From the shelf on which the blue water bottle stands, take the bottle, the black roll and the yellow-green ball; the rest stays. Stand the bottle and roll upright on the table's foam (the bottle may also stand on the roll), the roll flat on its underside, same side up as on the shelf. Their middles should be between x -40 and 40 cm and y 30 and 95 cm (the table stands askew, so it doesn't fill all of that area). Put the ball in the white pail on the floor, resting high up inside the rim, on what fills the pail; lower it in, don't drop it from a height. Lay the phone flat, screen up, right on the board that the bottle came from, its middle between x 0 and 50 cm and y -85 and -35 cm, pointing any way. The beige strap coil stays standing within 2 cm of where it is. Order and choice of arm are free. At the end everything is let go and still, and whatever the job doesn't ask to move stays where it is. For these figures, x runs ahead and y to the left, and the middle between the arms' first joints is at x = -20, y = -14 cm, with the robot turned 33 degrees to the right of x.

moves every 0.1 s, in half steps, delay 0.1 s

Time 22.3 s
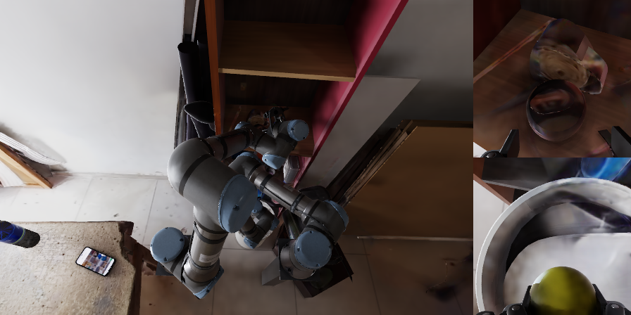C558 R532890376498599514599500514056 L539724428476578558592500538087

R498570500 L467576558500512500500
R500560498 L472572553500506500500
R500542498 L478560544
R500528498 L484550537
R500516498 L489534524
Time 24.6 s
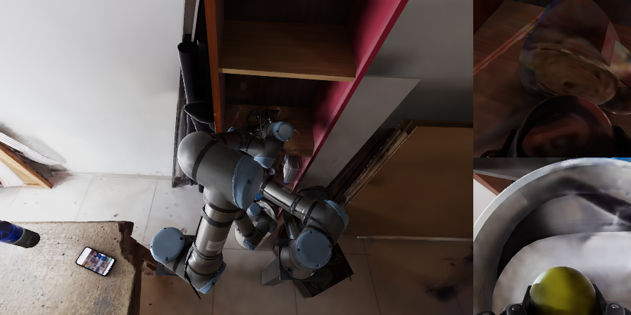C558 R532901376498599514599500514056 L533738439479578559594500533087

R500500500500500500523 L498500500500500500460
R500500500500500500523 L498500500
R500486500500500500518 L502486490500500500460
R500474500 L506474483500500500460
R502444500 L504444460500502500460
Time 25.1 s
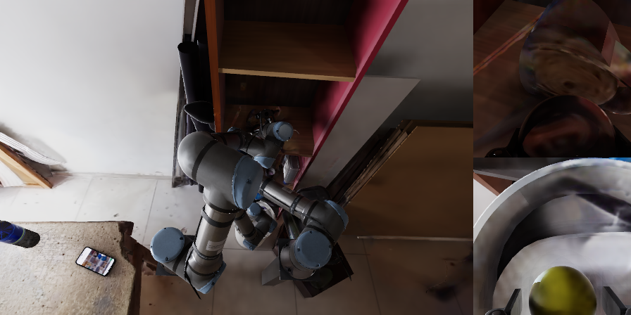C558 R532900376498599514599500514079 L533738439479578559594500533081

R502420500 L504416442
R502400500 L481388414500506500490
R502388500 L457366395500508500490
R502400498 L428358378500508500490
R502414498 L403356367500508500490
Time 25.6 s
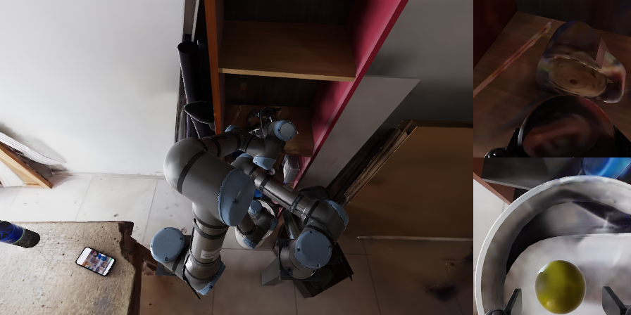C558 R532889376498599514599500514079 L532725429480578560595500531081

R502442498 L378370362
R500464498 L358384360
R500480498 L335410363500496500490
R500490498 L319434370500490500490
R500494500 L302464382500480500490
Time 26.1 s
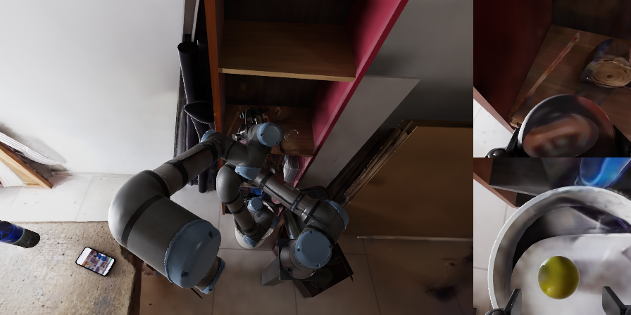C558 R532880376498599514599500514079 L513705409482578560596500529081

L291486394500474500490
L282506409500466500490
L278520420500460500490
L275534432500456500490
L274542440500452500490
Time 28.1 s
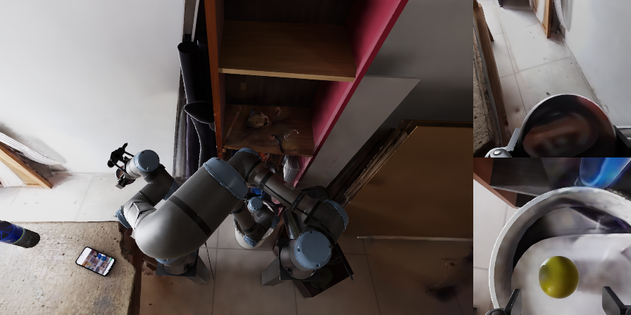C558 R532879376498599514599500514079 L380733369441578521534500594081

L312600384500462500490
L319602378500464500490
L323604372500466500490
L327604369500468500490
L331606364500470500490
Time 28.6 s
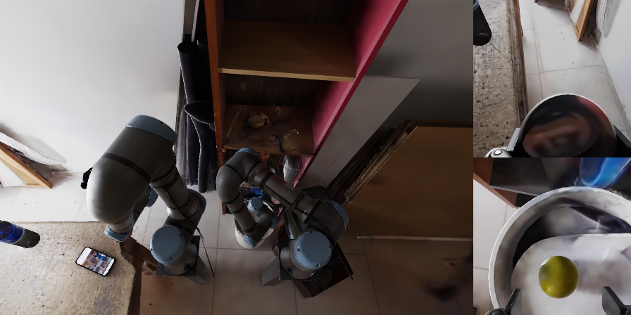C558 R532879376498599514599500514079 L352748352438578509515500599081

L341608364500474500490
L347608363500476500490
L360608368500478502490
L372608373500480502490
L386604382500484502490
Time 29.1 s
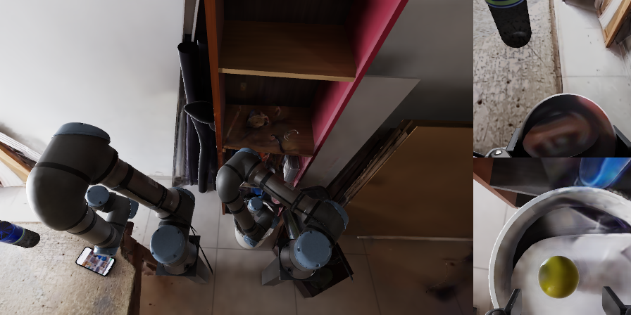C558 R532879376498599514599500514079 L327764333437578500501500600081

L398600391500486500490
L419584411500490500490
L437568429500492500490
L459546452
L475528472
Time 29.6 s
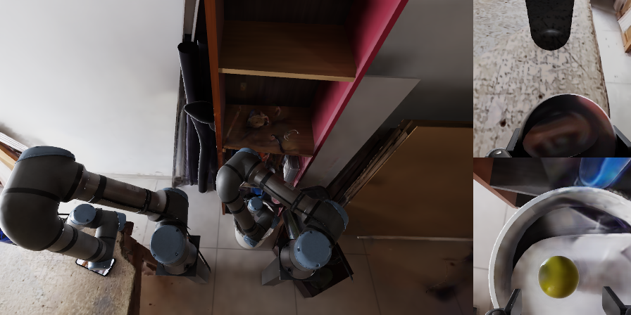C558 R532879376498599514599500514079 L313778318437578496494500600081

L487516485
L493508492
L497504497
hold
hold
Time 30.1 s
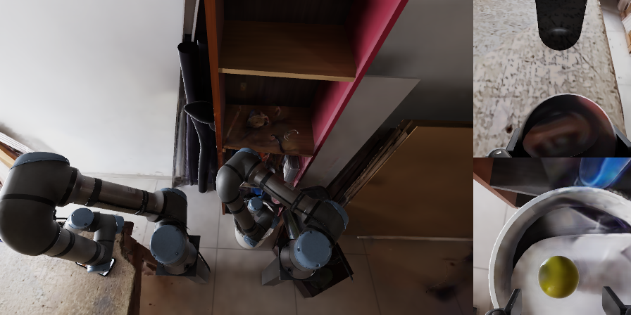C558 R532879376498599514599500514079 L311781315437578495493500600081

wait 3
L500506500
L500512500
L500522500
L500528500
L500530500
L500530500
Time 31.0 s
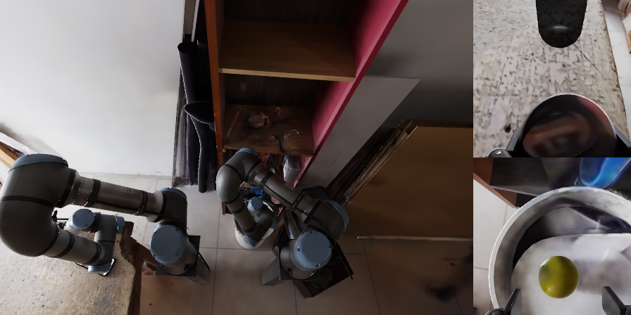C558 R532879376498599514599500514079 L311783315437578495493500600081

L500522500
L500514500
L500508500
L500504500
hold
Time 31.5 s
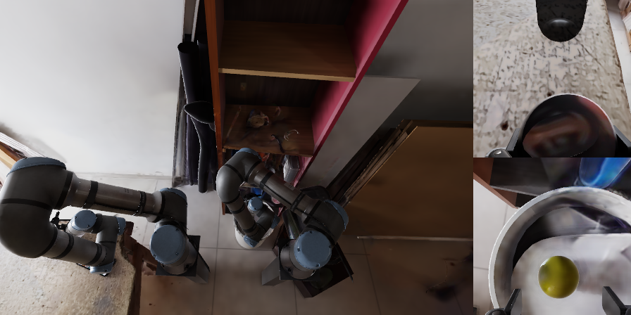C558 R532879376498599514599500514079 L311786315437578495493500600081

hold
hold
hold
L500498500500500500514
L500498500500500500507
L500498500500500500507
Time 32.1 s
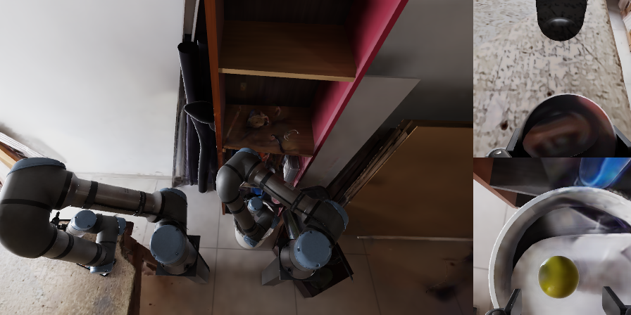C558 R532879376498599514599500514079 L311786315437578495493500600081

L500498500500500500507
L502486500500500498505
L506474499
L512442501501500494500
L516416501502500490500
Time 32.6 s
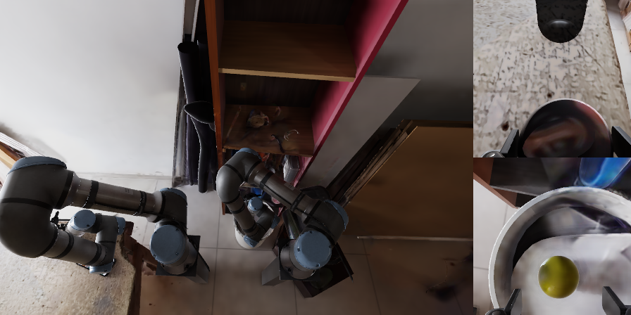C558 R532879376498599514599500514079 L311785315438578495493500600087

L526386493501504484500
L535366487503506478500
L551378470500514469500
L563396454502520464500
L592438432499532455500
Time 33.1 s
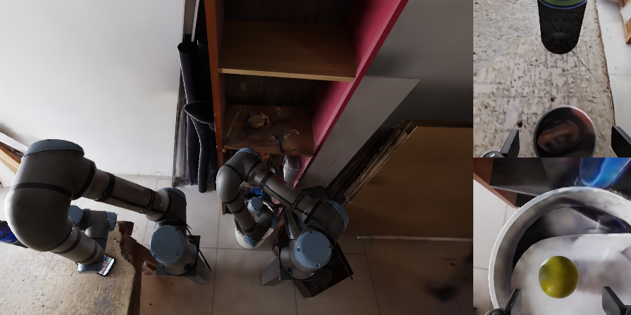C558 R532879376498599514599500514079 L315768313445584497496500600087

L617472412497542448500
L641508405495550448500
L658534403495552448500
L653550416495548456500
L644556428495544464500
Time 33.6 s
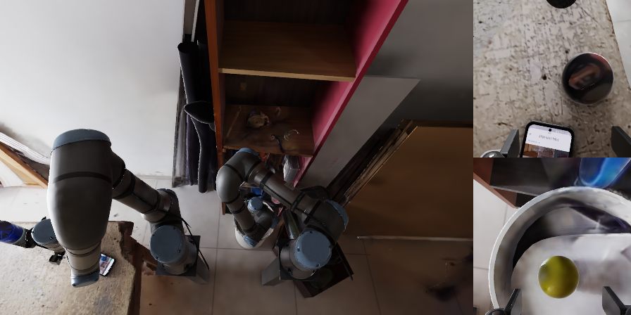C558 R532879376498599514599500514079 L332765300469595504517501599087

L616550447495534474500
L590542460496526481500
L561528474496518489500
L536518485499510494500
L520510492499506496500
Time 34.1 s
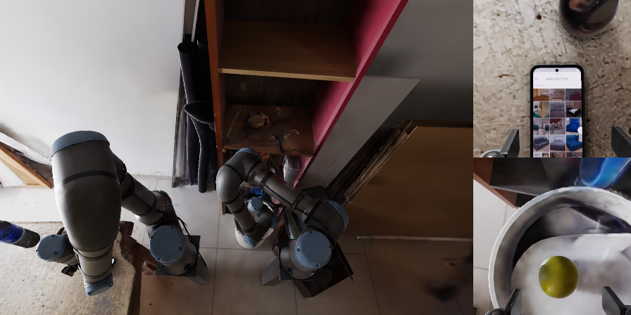C558 R532879376498599514599500514079 L348771292482598506534500594087

L511506496
L504504499
hold
hold
hold
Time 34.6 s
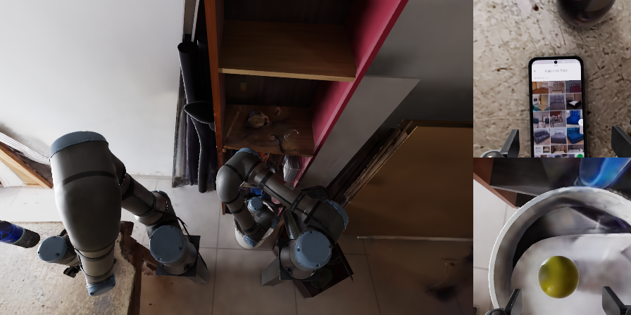C558 R532879376498599514599500514079 L350772291484599506536500593087

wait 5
L498508500
L494518501
L488542499
L484564501
L481582502
L479594504
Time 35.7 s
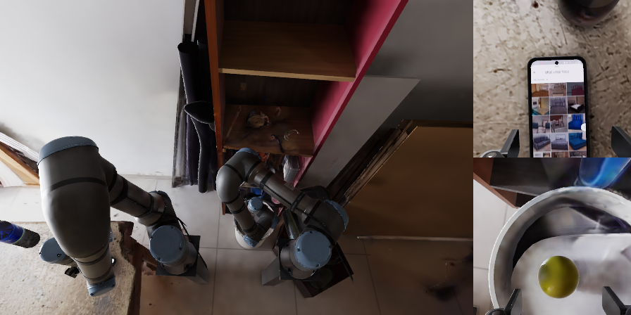C558 R532879376498599514599500514079 L349777292484599506536500593087

L483586505
L485576503
L489560504
L493546503
L496530501
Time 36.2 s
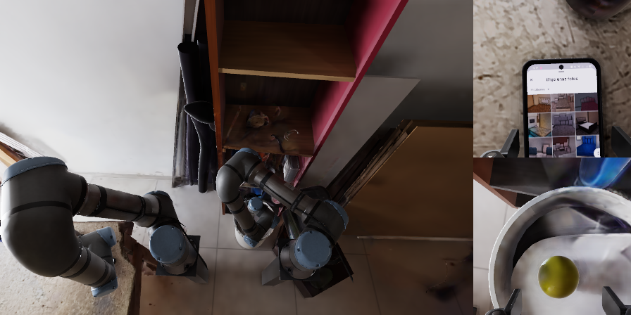C558 R532879376498599514599500514079 L346789292484599506536500593087

L498518502
L498510500
L500504500
hold
hold
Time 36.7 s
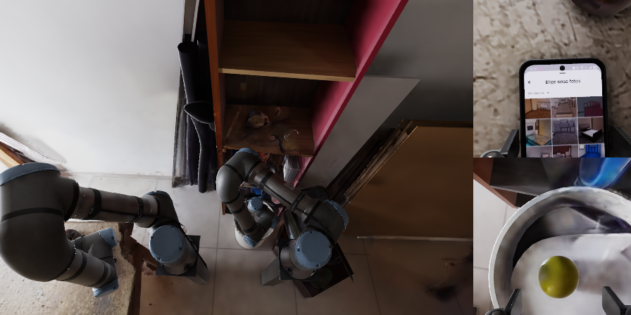C558 R532879376498599514599500514079 L346792292484599506536500593087

hold
L500500500500498500460
L500500500500498500460
L500500500500498500460
hold
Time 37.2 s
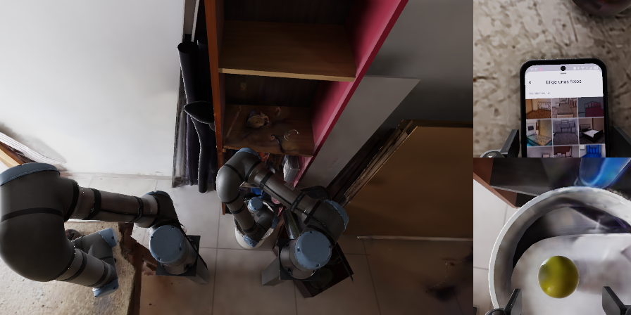C558 R532879376498599514599500514079 L346792292484599506535500594084

L502486500500500500460
L500470500500500500460
L502434502500502500460
L502402502
L507368514500508500490
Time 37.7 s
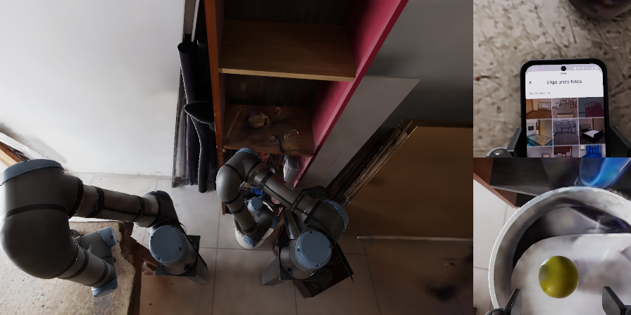C558 R532879376498599514599500514079 L346788292484599506535500594080

L513344523500512500490
L528330549500526500490
L540322572500538502490
L563326599502550502490
L581332619502560502490
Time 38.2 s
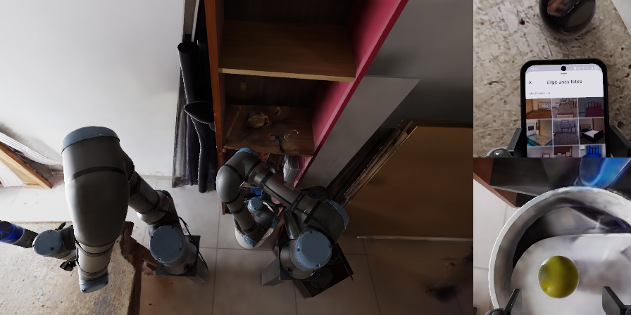C558 R532879376498599514599500514079 L349766297485599507544500590080

L600344634502564500490
L615356643500568500490
L629368646500568500490
L638378648500568500490
L648388650500568500490
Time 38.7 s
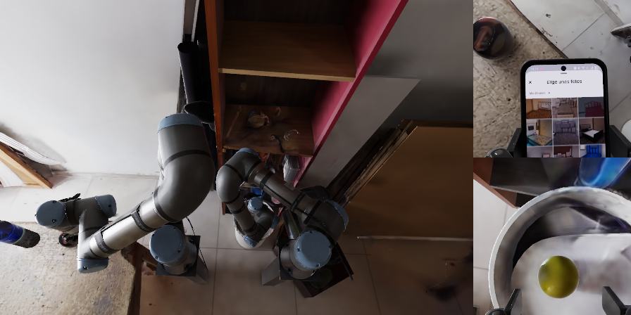C558 R532879376498599514599500514079 L364743317488599512571500571080

L652396649500566500490
L659404648500566502490
L663412647500564502490
L668418644502564502490
L673422641502564500490
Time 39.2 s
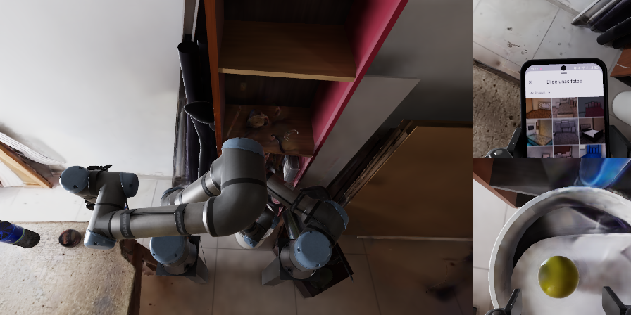C558 R532879376498599514599500514079 L386728340493599515590500543080

L681426632500562500490
L688428626500562500490
L696432617500562500490
L702434608500562500490
L706438597500562500490
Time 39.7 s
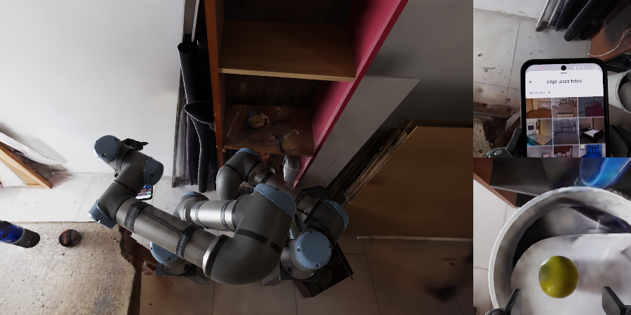C558 R532879376498599514599500514079 L413717361498599517599500511080

L712442590500560500490
L716446581500560500490
L720448573500558500490
L721452565502558500490
L725454558502558500490
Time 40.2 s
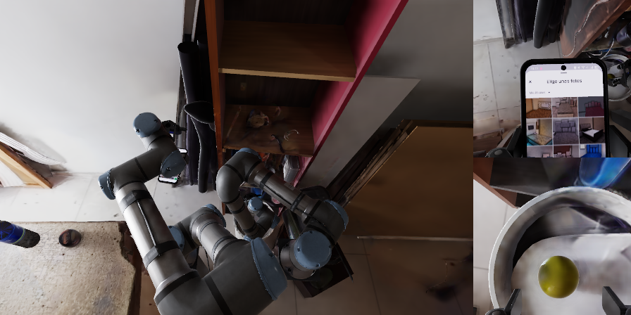C558 R532879376498599514599500514079 L445709374504599516598500480080

L729458550502556500490
L730460545502556500490
L733462539500554500490
L734464533500554500490
L735468529500554500490
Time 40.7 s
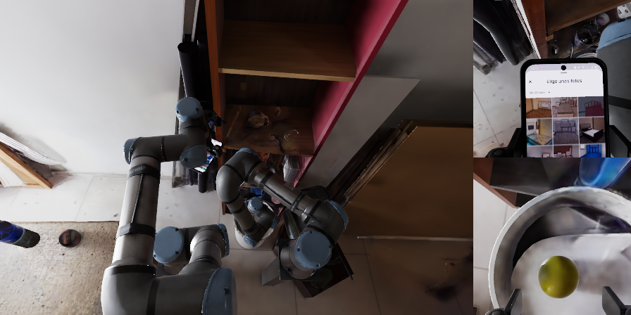C558 R532879376498599514599500514079 L479703382508599515588500452080

L735474527500554500490
L737484528502554500490
L737494530502554500490
L734510533502556500490
L733524539500556500490
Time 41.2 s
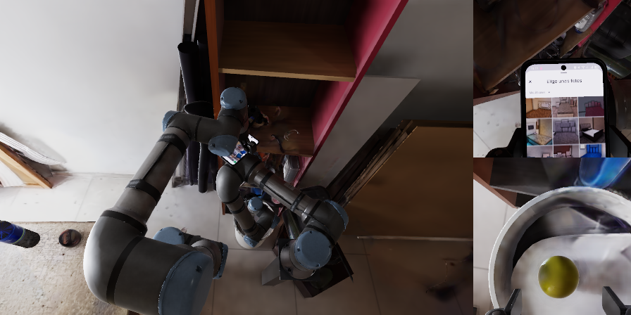C558 R532879376498599514599500514079 L514700387512599512571500429080

L725548546500556500490
L718568552500556500490
L704594560500554498490
L691616565500554498490
L671632579500552498490
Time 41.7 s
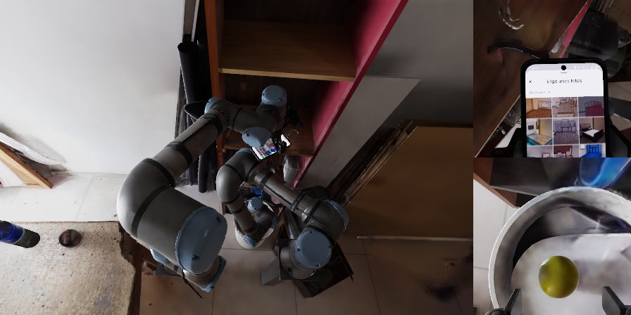C558 R532879376498599514599500514079 L547708394515599508548500412080

L654644592500550500490
L633630624500550500490
L615616651500548500490
L594586682500548500490
L578562701500546498490
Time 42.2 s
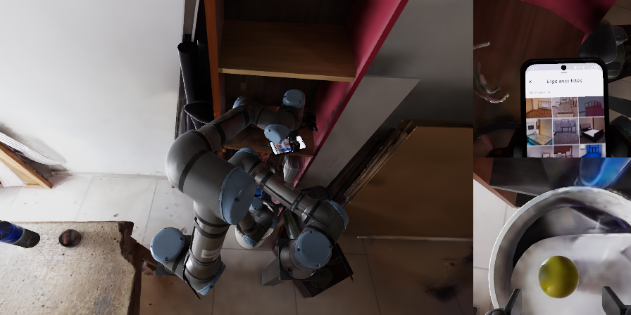C558 R532879376498599514599500514079 L570727410516599504523500403080

L558544709500538498490
L545532710500534498490
L530526695500524500490
L521524680500518500490
L512520644500510500490
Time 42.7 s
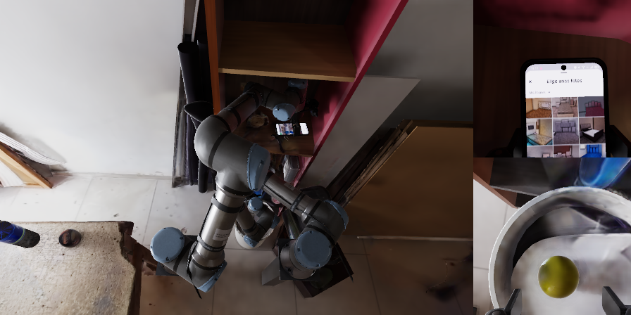C558 R532879376498599514599500514079 L579734441517599501504500400080

L507516614500506500490
L503510574
L501506545
L501502525
L499500512
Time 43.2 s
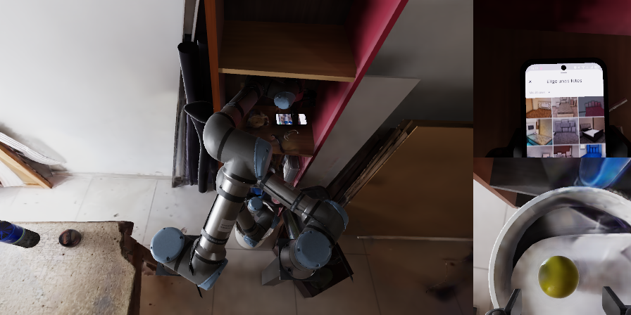C558 R532879376498599514599500514079 L580737456517599500500500400080

L499498506
hold
hold
hold
hold
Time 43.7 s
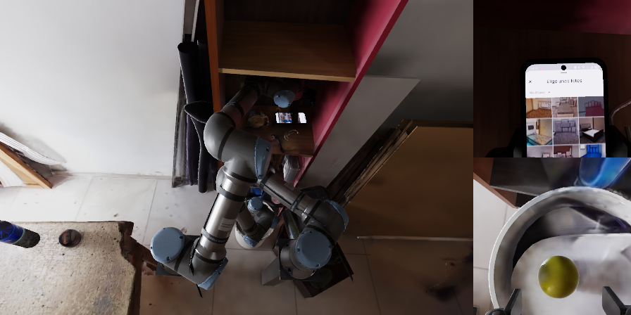C558 R532879376498599514599500514079 L580737458517599500500500400080

hold
hold
L502496498
hold
hold
hold
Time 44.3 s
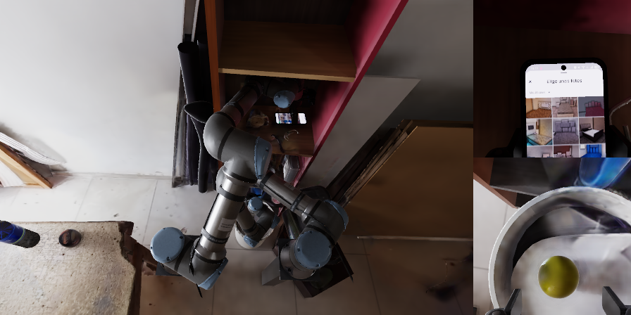C558 R532879376498599514599500514079 L580736458517599500500500400080

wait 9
L498510500
L498516500
L498522500
L498528500
L500530502
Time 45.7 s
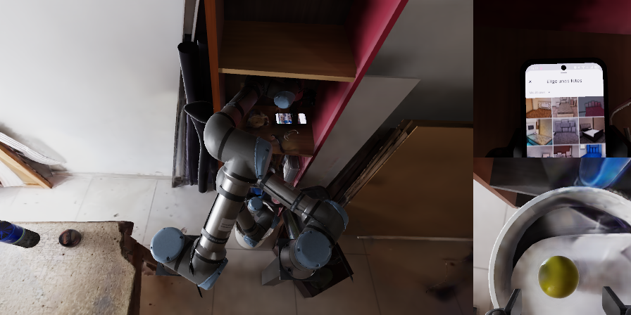C558 R532879376498599514599500514079 L580738458517599500500500400080

L500532502
L500524502
L500516500
L498510500
L498506500
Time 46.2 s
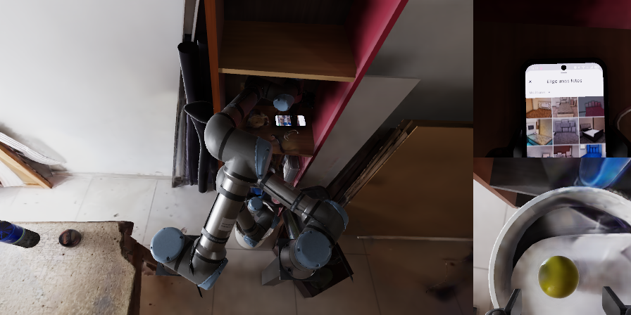C558 R532879376498599514599500514079 L580741458517599500500500400080

hold
hold
hold
hold
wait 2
L500498500500500500514
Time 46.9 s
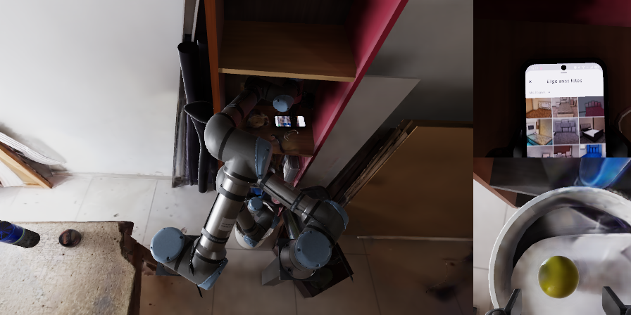C558 R532879376498599514599500514079 L580742458517599500500500400080

L500496500500500500507
L500496500500500500507
L500496500500500500507
L502484500500500500506
L502474500
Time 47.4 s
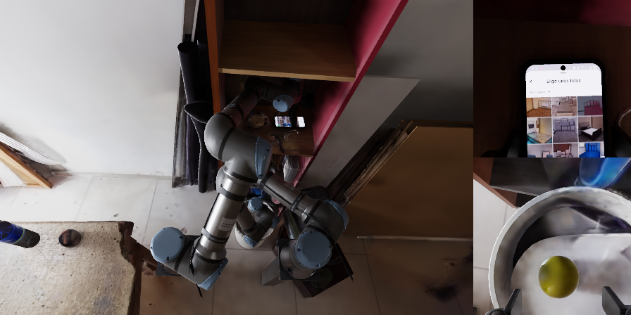C558 R532879376498599514599500514079 L580742458517599500500500400087

L499450494500496498500
L499432485501490496500
L496432469501478494500
L496438452500468492500
L492452431501454488500
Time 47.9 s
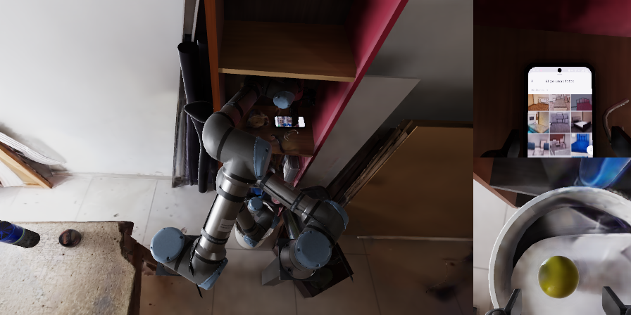C558 R532879376498599514599500514079 L580735456518598501504500400087

L492462412503444484500
L491470408503442484500
L491476408503442484500
L492482423503452486500
L495488438502462488500
